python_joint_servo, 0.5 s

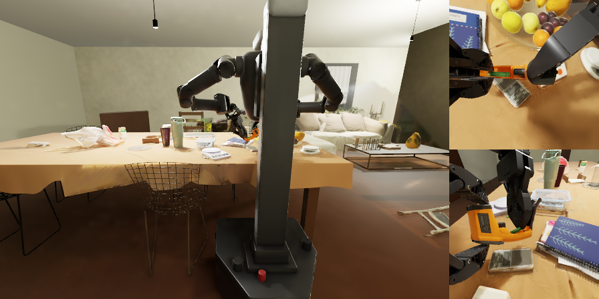R joints -36 -47 53 -105 -136 52 -33, 302 12 144, -10 76 -64, 11 -63 -77, 73. L joints -29 59 -59 -129 -16 24 -50, 353 73 99, 18 -52 -83, -82 39 -42, 10. Camera -1075 246 355, 97 -1 -24, -1 -100 0
right.servo_j([-0.623, -0.819, 0.923, -1.833, -2.381, 0.909, -0.573])
right.gripper.move(0.073)
left.servo_j([-0.505, 1.037, -1.024, -2.249, -0.285, 0.425, -0.867])
left.gripper.move(0.010)

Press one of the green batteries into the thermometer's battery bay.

right.servo_j([-0.624, -0.817, 0.923, -1.833, -2.383, 0.907, -0.573])
right.gripper.move(0.032)
left.servo_j([-0.484, 1.053, -0.979, -2.044, -0.139, 0.085, -0.785])
left.gripper.move(0.000)
